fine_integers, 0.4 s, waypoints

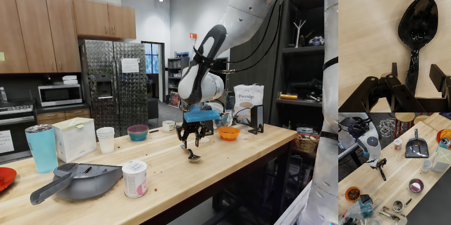R 481 -5 51, 0 0 -100, 40 92 -1, 53. Camera -27 520 385, 76 -60 -24, -63 -78 -2
48109,-492,5111,-6399,-30741,78,5274

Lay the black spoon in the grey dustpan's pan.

48302,-219,2391,-6142,-30775,49,5273
